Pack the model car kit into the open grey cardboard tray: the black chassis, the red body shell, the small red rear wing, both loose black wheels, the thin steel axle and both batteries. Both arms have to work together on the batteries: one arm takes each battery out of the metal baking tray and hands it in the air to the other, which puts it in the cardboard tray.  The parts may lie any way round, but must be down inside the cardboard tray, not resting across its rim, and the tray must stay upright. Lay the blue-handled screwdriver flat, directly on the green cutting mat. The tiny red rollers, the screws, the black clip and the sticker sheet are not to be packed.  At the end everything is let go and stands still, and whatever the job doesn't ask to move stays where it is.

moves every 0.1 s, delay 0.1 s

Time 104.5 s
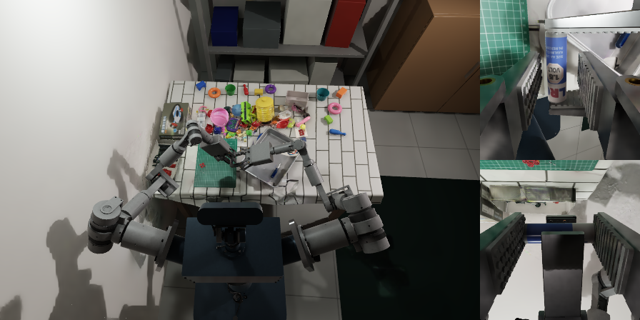C562 R487791405410543499501500400047e597782348 L489791405542591501591458501025e409762370

L500500500500500500490
L500500500500500500491
L500500500500500500493
L500500500500500500494
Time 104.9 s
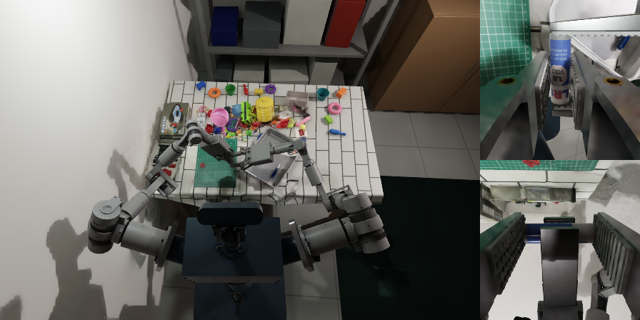C562 R487791405410543499501500400047e597782348 L489791405542591501591458501013e409761370

L500500500500500500495
L500500500500500500495
R500501500500500500521 L500500500500500500505
R500501500500500500521
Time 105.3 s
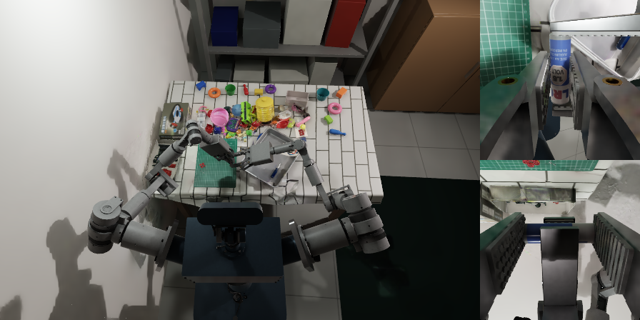C562 R487791405410543499501500400049e598782348 L489791405542591501591458501012e409761370

R500500500500500500516
hold
hold
hold
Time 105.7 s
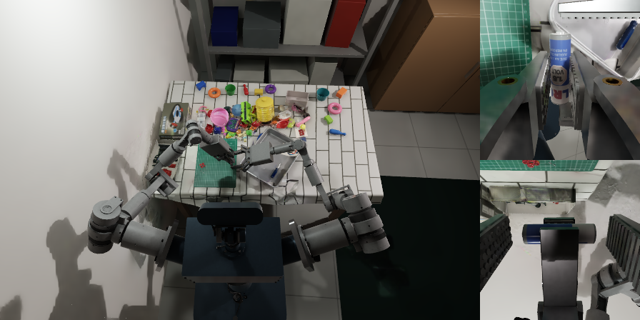C562 R487791405410543499501500400066e598782348 L489791405542591501591458501012e409761370

hold
R503497500 L498494500
R506493500 L495489500
R507493500 L494487500
R507493500 L494487501e487488511
R505495500 L497491501e485488511
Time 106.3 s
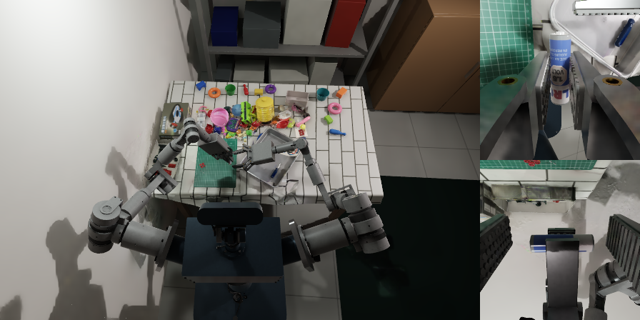C562 R489789405410543499501500400066e599781349 L487787404542591501591458501012e408760372

R502498501 L497497502
hold
hold
hold
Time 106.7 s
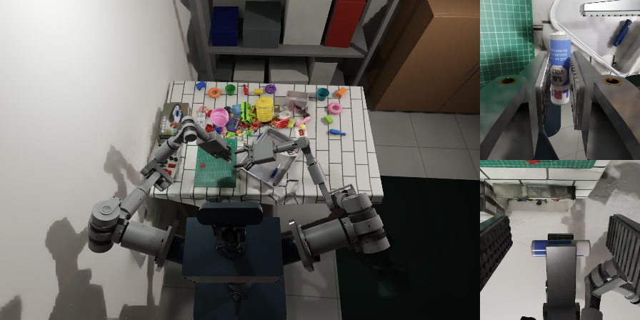C562 R490788405410543499501500400066e600781349 L486785405542591501591458501012e405757374

hold
L498500504e499501500
L492500514503500500500e499501499
L484500526505499501500e498502499
L475501536506498502500e499502499
L465503543507498504500e499503498
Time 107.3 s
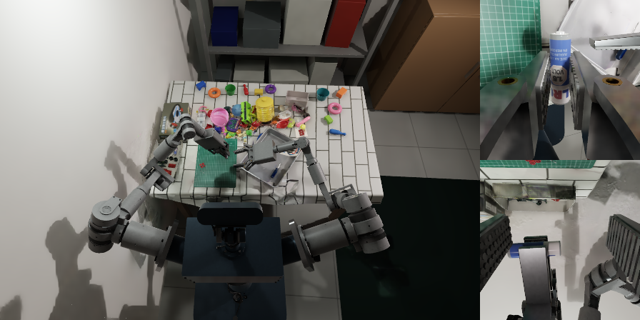C562 R490788405410543499501500400066e600781349 L481785413541591507591459499012e404757374

L456506545507498506500e499504498
L448509544507498507500e498505497
L440513539505498508500e498505497
L434517531502499510500e499505497
